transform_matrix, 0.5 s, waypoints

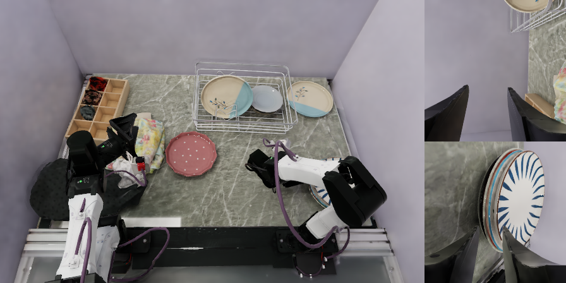R 211 -314 75, 48 -72 -49, -8 -60 80, 31. L 282 240 277, 70 -70 -12, -17 0 -99, 50. Camera -187 50 964, 51 -4 -86, -1 -100 4
right matrix: 0.872 -0.084 0.482 0.211 0.342 -0.598 -0.724 -0.314 0.349 0.797 -0.493 0.075; gripper: 0.031
left matrix: -0.693 -0.167 0.701 0.282 -0.711 0.002 -0.703 0.240 0.116 -0.986 -0.120 0.277; gripper: 0.050

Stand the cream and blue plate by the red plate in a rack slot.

right matrix: 0.679 -0.612 0.405 0.261 -0.170 -0.668 -0.725 -0.321 0.714 0.423 -0.557 0.096; gripper: 0.032
left matrix: -0.694 -0.162 0.702 0.282 -0.711 -0.004 -0.704 0.241 0.117 -0.987 -0.112 0.277
